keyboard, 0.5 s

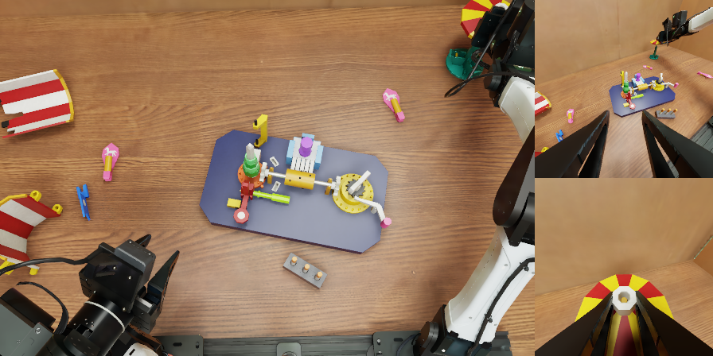R 448 718 591, 21 40 89, 97 2 -24, 26. L -147 607 108, 43 41 80, 87 3 -49, 43. Camera 886, 0 94 33, 100 0 0

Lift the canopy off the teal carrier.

R> w1 x26
